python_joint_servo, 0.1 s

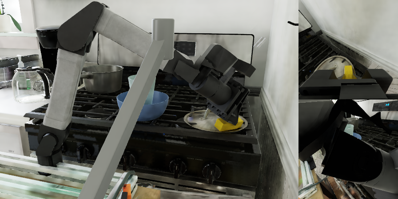R joints -73 108 77 -6 -26 -6, 216 -458 69, 64 -56 -53, -73 -66 -18, 25. Camera -511 -434 346, 91 28 -30, 29 -96 0
arm.servo_j([-1.268, 1.878, 1.351, -0.098, -0.452, -0.099])
arm.gripper.move(0.025)

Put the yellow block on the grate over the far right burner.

arm.servo_j([-1.254, 1.872, 1.445, -0.198, -0.441, -0.089])
arm.gripper.move(0.000)
